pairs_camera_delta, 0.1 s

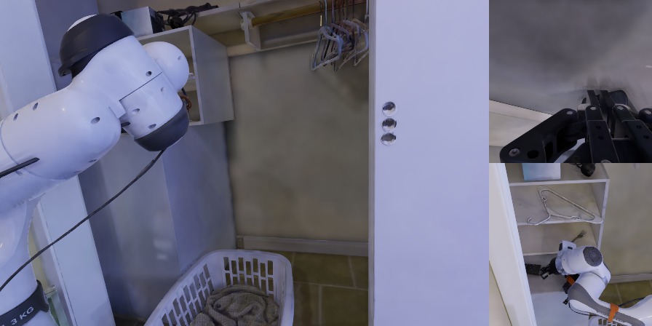R -463 -142 967, -27 62 74, -87 18 -46, 9. Camera 835, -10 -97 -20

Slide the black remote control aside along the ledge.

position x=-15 y=-4 z=+17 rotation rx=+1.0 ry=+0.9 rz=-0.2 grip=-1
